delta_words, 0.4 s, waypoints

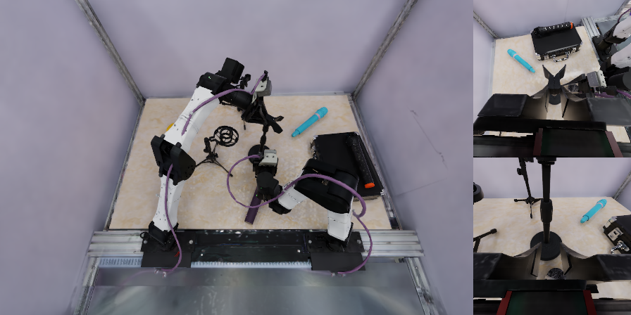R 87 774 432, 8 6 100, 100 -2 -8, 40. L 81 594 488, 89 43 -18, -20 -1 -98, 26. Camera 862, -3 87 49, 100 4 0

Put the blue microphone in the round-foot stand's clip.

R right 62 up 12 near 3 tipnear 8 cw 5 tipleft 6 close 1 L right 0 tipleft 1 close 26
